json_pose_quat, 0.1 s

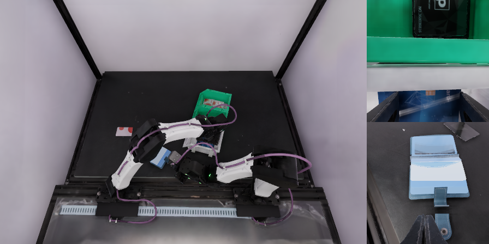R 120 66 72, 42 70 -58, 86 -51 0, 0. L 275 -107 46, 30 -15 -94, -26 -96 8, 53. Camera -182 -3 965, 51 3 -86, 2 -100 -2
{"right": {"position": [0.120, 0.066, 0.072], "rotation": [0.227, -0.770, -0.441, -0.401], "gripper": 0.000}, "left": {"position": [0.275, -0.107, 0.046], "rotation": [0.059, 0.977, -0.123, 0.161], "gripper": 0.053}}

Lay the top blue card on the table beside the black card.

{"right": {"position": [0.121, 0.066, 0.072], "rotation": [0.227, -0.770, -0.440, -0.402]}, "left": {"position": [0.270, -0.109, 0.039], "rotation": [0.058, 0.978, -0.123, 0.160], "gripper": 0.048}}
